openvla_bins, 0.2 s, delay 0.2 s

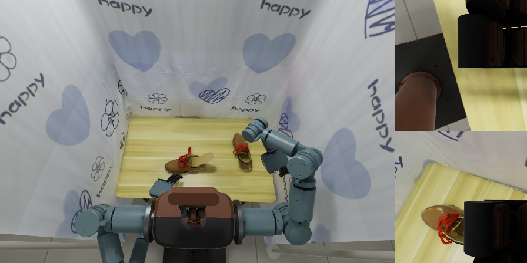R 410 117 1101, 5 -40 92, -4 -92 -39, 145, tips -79 -43 124, -125 -204 91, -101 -217 86, -14 -82 62, 6 -92 53. L -144 378 1269, 20 74 65, 1 -66 75, 147, tips -81 47 121, -118 210 87, -93 223 81, -12 82 61, 8 92 53. Camera 1360, 1 -48 -88

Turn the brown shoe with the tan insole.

128 128 128 128 128 128 254 128 128 128 128 128 128 128 128 128 128 128 128 128 128 128 129 132 135 129 129 129 255 128 128 128 128 128 128 128 128 128 128 128 128 128 128 128
